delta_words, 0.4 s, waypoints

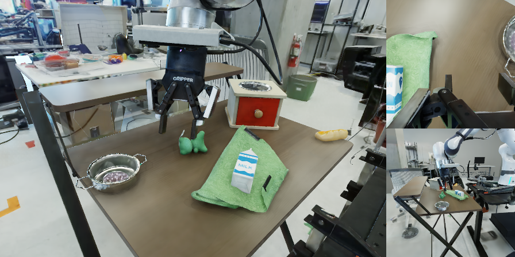R -19 215 399, -8 94 -34, -96 2 27, 60. Camera 312, 2 46 89, 100 -5 0

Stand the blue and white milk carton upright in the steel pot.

R right 145 down 15 away 10 tipnear 19 cw 4 tipleft 7 open 1
